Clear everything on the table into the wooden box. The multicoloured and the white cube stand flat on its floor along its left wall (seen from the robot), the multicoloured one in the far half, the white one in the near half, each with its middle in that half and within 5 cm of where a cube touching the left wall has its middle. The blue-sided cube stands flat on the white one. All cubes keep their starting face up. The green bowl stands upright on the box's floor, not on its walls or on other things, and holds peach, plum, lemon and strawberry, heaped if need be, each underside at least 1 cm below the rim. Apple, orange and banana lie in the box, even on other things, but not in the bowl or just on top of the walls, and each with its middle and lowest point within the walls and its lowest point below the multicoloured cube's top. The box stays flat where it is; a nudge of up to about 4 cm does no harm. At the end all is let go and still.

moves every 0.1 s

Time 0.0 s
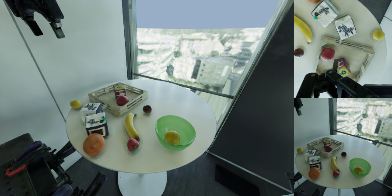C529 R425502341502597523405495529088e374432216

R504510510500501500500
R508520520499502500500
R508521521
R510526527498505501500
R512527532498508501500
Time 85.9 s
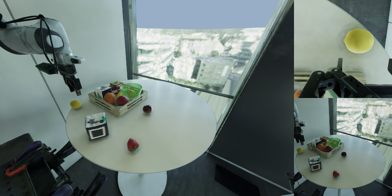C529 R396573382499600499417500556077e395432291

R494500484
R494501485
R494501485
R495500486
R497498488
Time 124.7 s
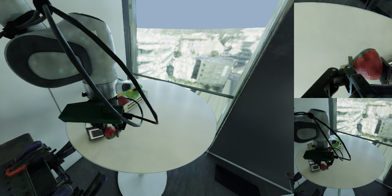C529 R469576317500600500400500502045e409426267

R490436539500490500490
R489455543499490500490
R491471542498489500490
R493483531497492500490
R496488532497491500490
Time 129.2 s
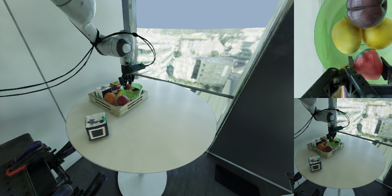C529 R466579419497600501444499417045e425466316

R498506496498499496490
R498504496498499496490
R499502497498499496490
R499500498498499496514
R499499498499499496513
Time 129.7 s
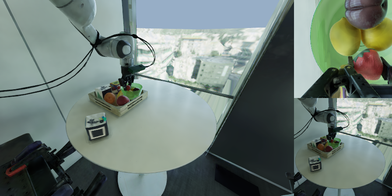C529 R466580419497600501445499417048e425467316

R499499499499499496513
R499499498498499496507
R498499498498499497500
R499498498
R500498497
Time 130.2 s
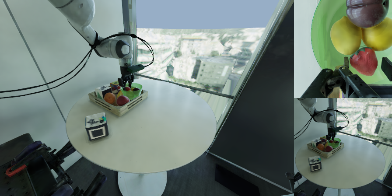C529 R465580419499600500446500416058e424467317

R501498497
R501498497
R500497498
R500497498
R499498498
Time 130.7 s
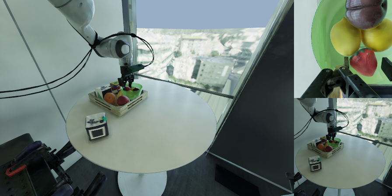C529 R466580419500600500446500416058e424466317

R499499498
hold
hold
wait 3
R498486497
R497472494
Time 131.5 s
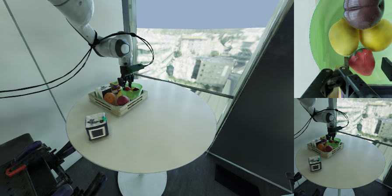C529 R465579418500600499446499416058e423465316

R497452493
R497436493
R494449480501503501500
R491467466501505501500
R488488453500506502500
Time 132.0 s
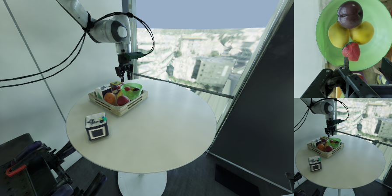C529 R465561413502600498444499417058e420454309

R487500447501508502500
R487503447502509502500
R486502448503510501500
R488499463503507501500
R488497464504507501500
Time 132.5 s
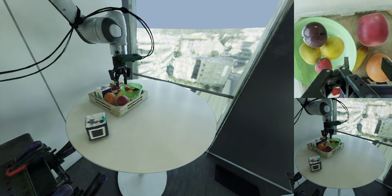C529 R461562395501600496436498423058e417442299

R488497463504508501500
R488499458504510501500
R488499454504511501514
R487498452504511501514
R487498452504512501511
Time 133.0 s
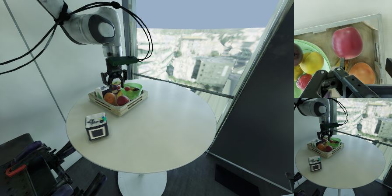C529 R458563378500600496428498431071e412435290

R490497467504509500500
R490497468504509500509
R490497466504509500509
R490498461504510500507
R494498471504508500500
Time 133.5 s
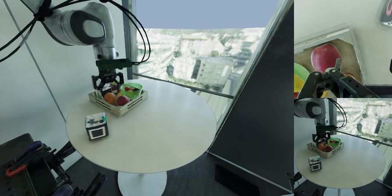C529 R454564364500600496421498439082e408429281

R493497469504508500507
R493497468504508500507
R492498462504510500506
R494498472504507500500
R494498470504507499500
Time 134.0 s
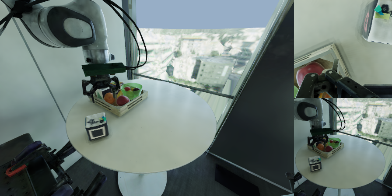C529 R451565350499600496415497447089e404425272

R494498469504507499500
R494499467504508499500
R496497475504506499500
R498497479504505499500
R499497483504504499500
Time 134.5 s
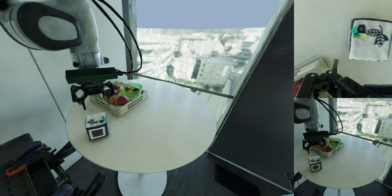C529 R448566338499600496412498453089e400423265

R500498485504504499500
R501498488503504499500
R502497492503503499500
R503497496503503499500
R504498497504502499500
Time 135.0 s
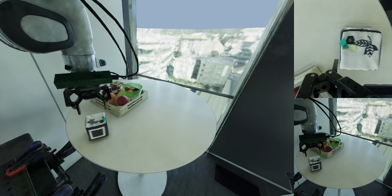C529 R446567332499600496410497456089e398423261

R504499497504502498500
R504500497504502499500
R504500497503502499500
R506498500503501499500
R507496503503501499500
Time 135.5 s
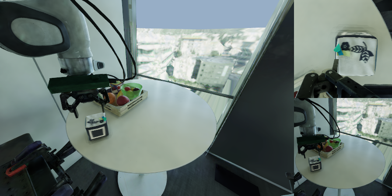C529 R445568329499600497410497457089e397422260

R507495506503501498500
R507495506504501498500
R507496506503501498500
R507496506503501499500
R506496505
R504497504
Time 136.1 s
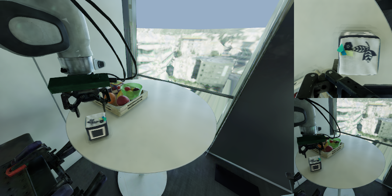C529 R447567329500600499409499458089e397422259

R502498504
R500499503
R500500502
hold
hold
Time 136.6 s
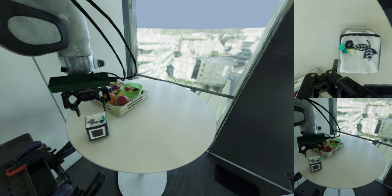C529 R447567330500600500409500458089e396422259

hold
hold
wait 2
R500511499
R499520499500499500500
R500527499
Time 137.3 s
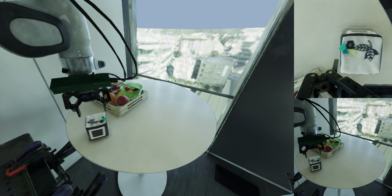C529 R447568330500600500410500457089e397423261

R499530499
R499528498
R499524499
R500519499
R500516500
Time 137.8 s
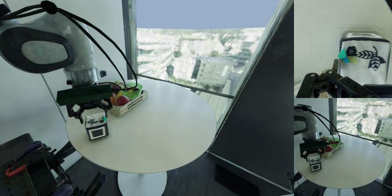C529 R447577330500600500410499457089e402424267

R500511500
R500510500
R500510501
R500508501
R500509501
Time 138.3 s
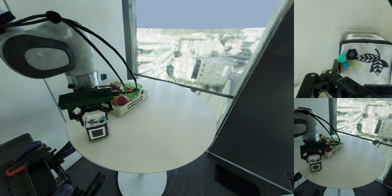C529 R447579330500600500410499457089e404425270

R500509501
R500507501
R500505501
R500504502
R501503502
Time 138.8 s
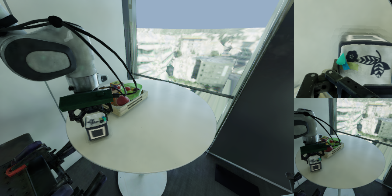C529 R447581330500600500410499457089e405425271

R501502502
R500502501
R500502501500499500460
R500501501500499500460
R500501501500499500460
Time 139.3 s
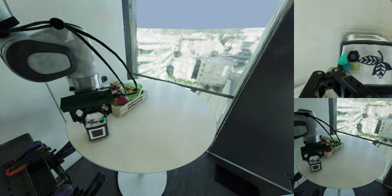C529 R447581330500600500410500456073e406426272

R499500500500500500460
R499500500500500500460
R499500500500500500460
R499500500500500500460
hold
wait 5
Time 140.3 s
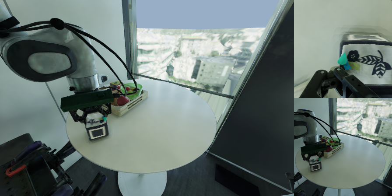C529 R447581330500600500410500456070e405426271

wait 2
R500488499
R501476500
R497461514500505500490
R492448527499509500490
R488450538499514500490
R484457543499516500490
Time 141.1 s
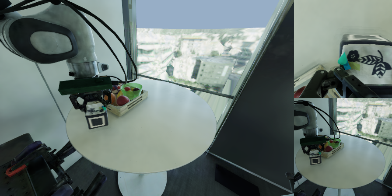C529 R446570339500600501407500463070e401424267

R484467542499517500490
R485475541498518500490
R486479541498520500490
R489484536498518501490
R490487538498519501490
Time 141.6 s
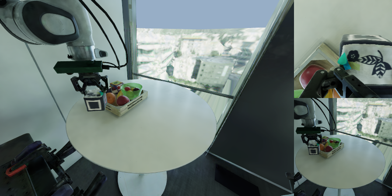C529 R440561354500600502401501484070e399424268

R491488540497520501490
R492490537497518501490
R492490540497519500490
R492490542497520500490
R494491537497518500490
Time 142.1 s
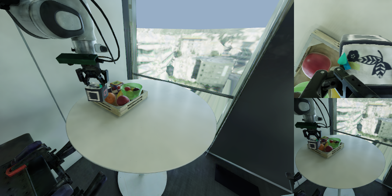C529 R436557369499600503400499507070e400426274

R494491539497518500490
R494490540496519499490
R495491537496517499490
R494491540496518499490
R495491543496518499490
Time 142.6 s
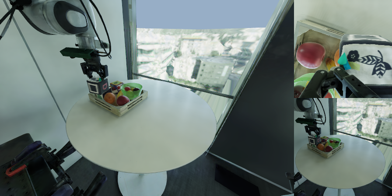C529 R432554383498600502404498528070e402429282

R495492543496518499490
R495492545497517498490
R494493546497517498490
R494493547496517498490
R497495535496513498490
